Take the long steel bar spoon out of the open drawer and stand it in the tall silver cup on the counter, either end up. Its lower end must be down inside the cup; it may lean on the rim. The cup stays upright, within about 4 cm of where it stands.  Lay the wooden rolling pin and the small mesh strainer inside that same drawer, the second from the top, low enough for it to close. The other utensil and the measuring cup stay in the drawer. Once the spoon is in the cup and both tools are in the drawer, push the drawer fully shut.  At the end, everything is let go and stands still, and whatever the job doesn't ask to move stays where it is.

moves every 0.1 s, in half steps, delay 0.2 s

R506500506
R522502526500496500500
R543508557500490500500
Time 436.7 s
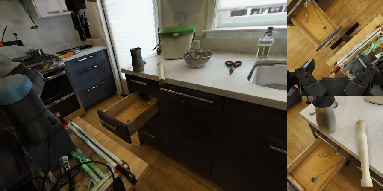C530 R430520419499600499510499400085

R569518597500482500500
R592534641500476500500
R606556687500470500500
R611584731500466500500
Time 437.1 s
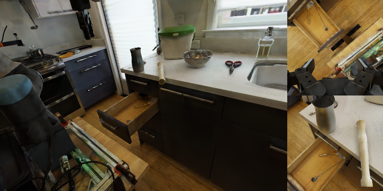C530 R435520425499600499513500401085

R584574691500472500500
R573602717500470500500
R555632741500468500500
R538614694500474500500
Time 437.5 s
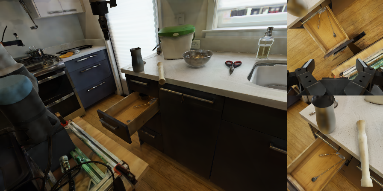C530 R447528448499600499526500403085

R523646722500472500500
R501674736500470500500
R496644688500476500500
R477668698500474500500
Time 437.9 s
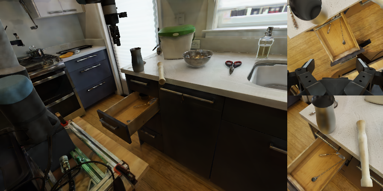C530 R453542473499600499537500407085

R460680693500474500500
R462644650500480500500
R452650643500480500500
R450636621500482500500
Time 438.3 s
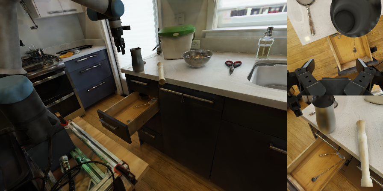C530 R452561498500600500547500412085

R457614595500486500500
R467582566500490500500
R477552540
R488530520
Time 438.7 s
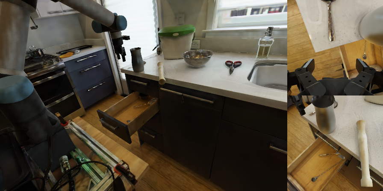C530 R447576513500600500553500415085

R492518510
R496510504
R498504500
hold
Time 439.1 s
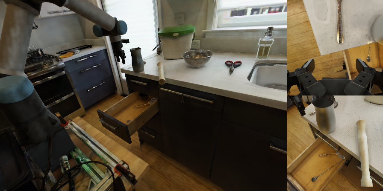C530 R444581517500600500555500417085

R502496496
R502496496
R502496496
R502496496
R502496496
R502496496
R500496498
hold
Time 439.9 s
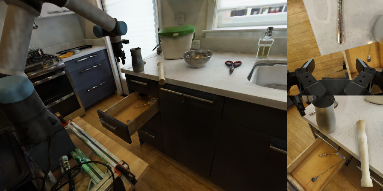C530 R444582517500600500555500417085

hold
hold
hold
hold
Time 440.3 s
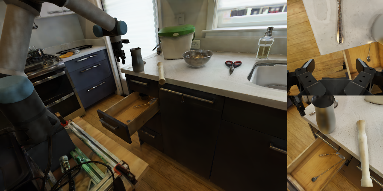C530 R444581517500600500555500417085

R512500510
R542500537
R581500569500498500500
R615504593500496500500
R629506600
R615508585
R583510559
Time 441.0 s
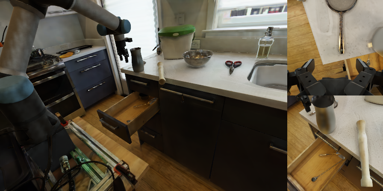C530 R452581523500600500556500417085

R552510537
R528510520
R514510510
R508508506
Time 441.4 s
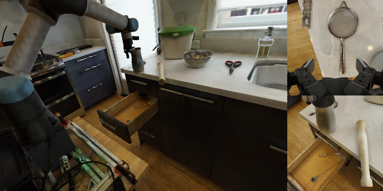C530 R463581531500600500557500418085

R506508502
R504508502
R502506500
R500504500
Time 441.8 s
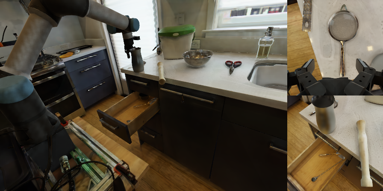C530 R464581532500600500557500418085

hold
hold
hold
hold
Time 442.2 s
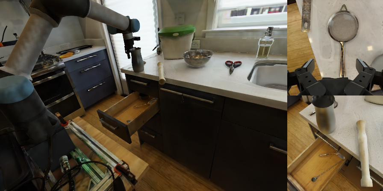C530 R464582532500600500557500418085

R486498490
R454498469
R425496447
R417494441
R431492453
R452492467
R472492482
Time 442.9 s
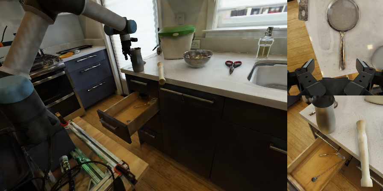C530 R458583527500600499556500417085

R484492492
R492492498
R494490500
R496492500
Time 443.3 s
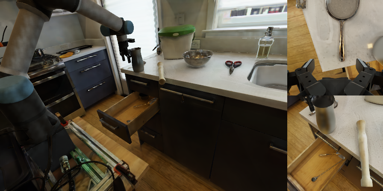C530 R454583524500600499556500417085

R498494500
R498496500
hold
hold
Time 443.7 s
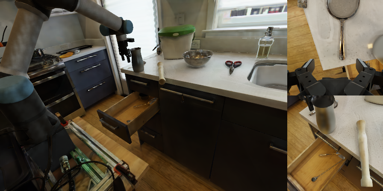C530 R453582524500600500557500418085

hold
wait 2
R512508504500500500460
R522514506500500500460
R532520508500500500460
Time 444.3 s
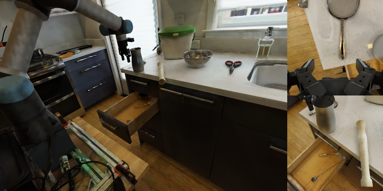C530 R453582524500600500557500418085

R540524509
R544528509500500500460
R546530509500500500471
R546530511500500500483
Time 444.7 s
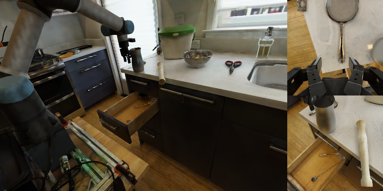C530 R456583525500600500557500418051

R546532511500500500483
R538526508
R538526508
R536528510
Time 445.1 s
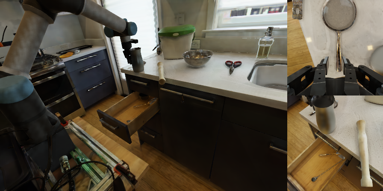C530 R461586526500600500557500418028

R538530512
R534528512
R526526508
R518524504
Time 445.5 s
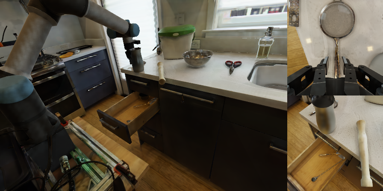C530 R465588528500600501557500418028

R512520502498500502494
R508516500498500502494
R506512500498500502490
R506510500498500500491
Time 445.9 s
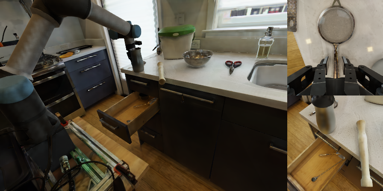C530 R467590529500600500557500418028

R504508498500500500493
R504508498500502500493
R504506498500502500494
R502504498500500500494
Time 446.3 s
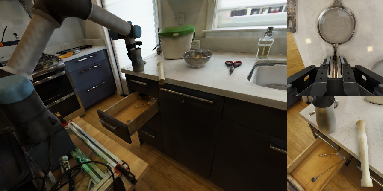C530 R467591529500600500557500418018

R500500498500500500491
R500500498498500500491
R498500496498500500488
R498500496498500500488
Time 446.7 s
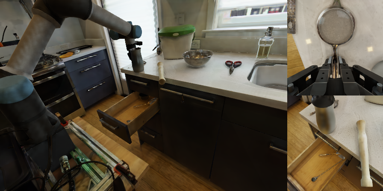C530 R467590529500600500557500418012

R482482496500500500493
R466464496500500500494
R444438495
R428416495
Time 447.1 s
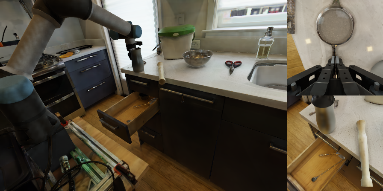C530 R467590528500600500557500418001

R438426497
R452442497
R470462500
R482476500
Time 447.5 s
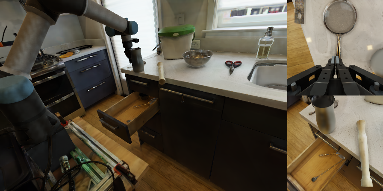C530 R461584528500600500556500417001

R488484500
R492486500
R494488500
R496492500
